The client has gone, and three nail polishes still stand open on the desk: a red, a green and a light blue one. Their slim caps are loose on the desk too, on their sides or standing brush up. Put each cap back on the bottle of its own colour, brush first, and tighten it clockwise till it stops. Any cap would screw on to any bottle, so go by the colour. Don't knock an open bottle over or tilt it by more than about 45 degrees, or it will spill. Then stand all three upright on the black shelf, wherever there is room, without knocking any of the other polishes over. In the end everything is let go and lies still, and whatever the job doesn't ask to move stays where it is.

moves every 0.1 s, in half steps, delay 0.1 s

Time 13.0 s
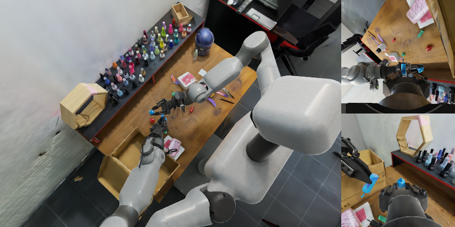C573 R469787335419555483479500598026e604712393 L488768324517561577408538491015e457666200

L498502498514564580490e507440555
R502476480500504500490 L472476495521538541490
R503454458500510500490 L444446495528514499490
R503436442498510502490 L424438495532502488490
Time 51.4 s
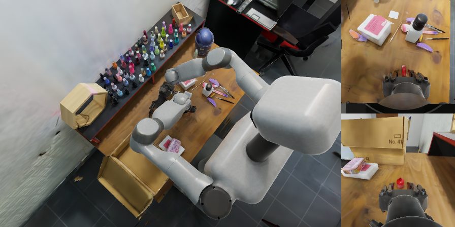C573 R468826334458555428414501550051e564718381 L535828354527594522588485455038e471704283

R493514489 L509514507
R497510496500502500462 L507510505502500500468
R499504496500500500462 L506502503502500500469
R500500498500500500473 L503498504500500500478
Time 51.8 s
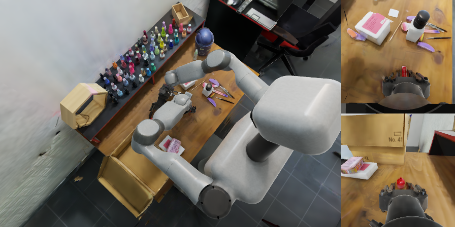C573 R467828332458555428414501551034e564721380 L536831355526594522588486456022e471707283

R500500500500500500486 L504498502500500500492
R500500500500500500486 L503498504502500498492
R500500500500500498486 L505498505502502498492
R500494500 L504488500
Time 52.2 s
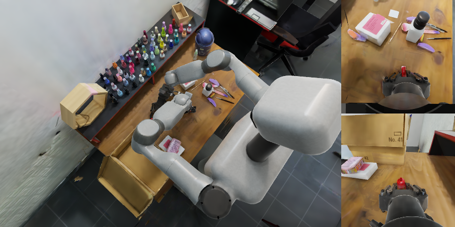C573 R467828332458555428414501551028e564721380 L536830355526594523588486455016e471707283

R500488500 L500476500504498500490
R500484500 L500466502e494458501
R501484504 L498468500504500499490e495454505
R501484506 L496470500506502501490
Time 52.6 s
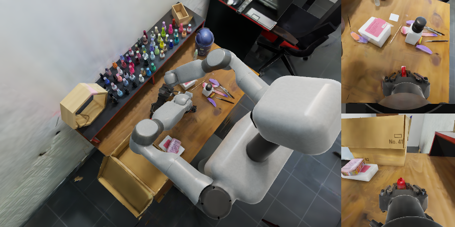C573 R467826331458555428414501551028e564719381 L536826356527593525589486456016e470703282

R499484506 L499472496
R499484506 L499470496504498500490
R500488504 L500474502
R500472504 L494444497516496500490e474464469
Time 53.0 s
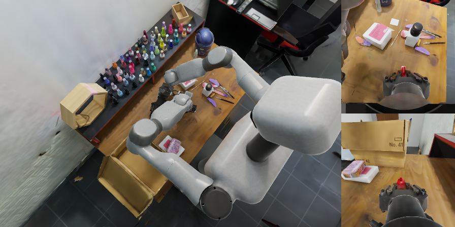C573 R467823332458555428414501550028e565717382 L536820355526593528589488456016e468697280

R501454504e522472519 L484410496530492500490e453452438
R499440506e525464523 L479394489534492500490
R495436507 L484398482532494500490
R497438506 L478398481532492500490
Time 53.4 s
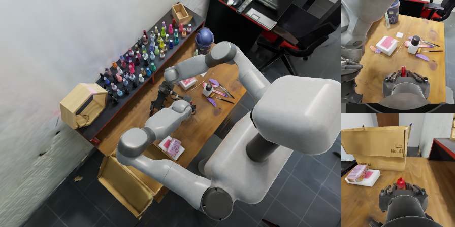C573 R468815331459555428414502550028e568712385 L531804355522585547592498461016e460690268

R497438506 L472400482534492500490e458478402
R497438506 L470404480534492498490e464486399
R495438505 L468406480534492498490
R496438503 L462410479532492500490
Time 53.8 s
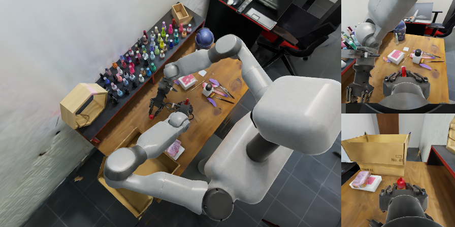C573 R468804332459556428414502550028e571705388 L524783353518571568594507468016e452685249

R498438504 L461414477532492500490
R500438504 L457416477534492500490
R497440506 L457420475532490500490
R498440504 L457424477532490500490
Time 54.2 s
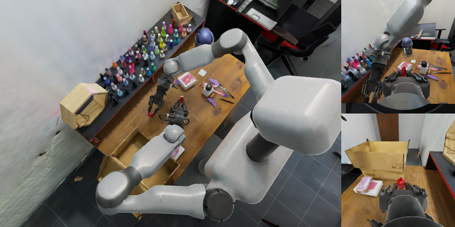C573 R468793332459556428414502550028e574698390 L514765350513552585596515476016e449683229

R498438504 L458424479532492500490
R498438504 L456428479532490500490
R498438504 L458428481534490500490
R500438504 L462434481532490500490
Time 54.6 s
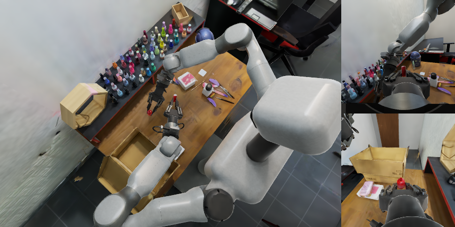C573 R467782332459556428414502551028e578692391 L505749346506530595597520488016e450684212

R500438504 L462438481532490500490
R498438504 L468438484532490500490
R498438502 L470442484532490500490
R498438502 L477444487532492500490
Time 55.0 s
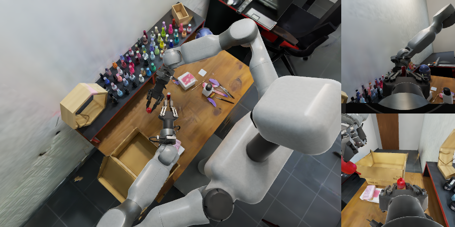C573 R467771332459556428414502551028e581686392 L497735343499505600597522500016e452688202

R498438504 L479446489532490500490
R498438504 L485448494532490500490
R498438502 L492450497532492500490
R500462502 L498474500518496500490
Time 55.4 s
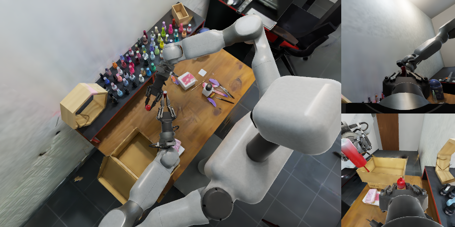C573 R467760332459556428414502551028e583682392 L493723341492481598597521512016e452693200

R500484502 L500496500
hold
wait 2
R503498504500502502490e510494501
R515494510500510504490e532482504
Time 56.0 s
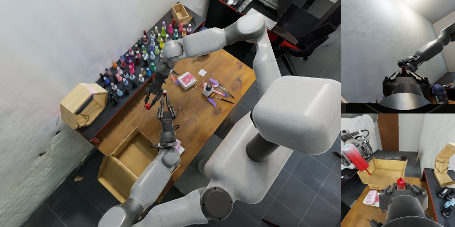C573 R467757332458555428414501551028e586679393 L493721341491477597597521514016e452695202

R528486516499520508490e564466506
R544476518495528511490e592456503
R554468517490536513490e609456499
R561462512484542512490e618462492
